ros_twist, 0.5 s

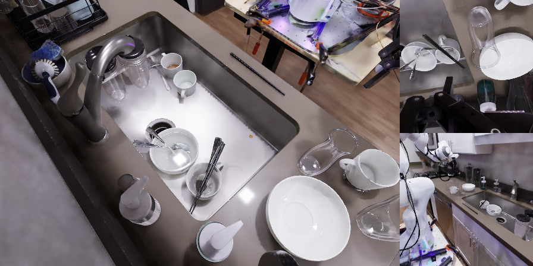R 539 397 237, 44 -14 -89, 30 95 0, 87. Camera 903 339 536, -31 -34 -89, -74 67 0

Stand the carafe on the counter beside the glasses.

twist: {linear: {x: 0.001, y: -0.001, z: -0.001}, angular: {x: 0.01, y: -0.01, z: -0.01}}
gripper: {position: 0.088}
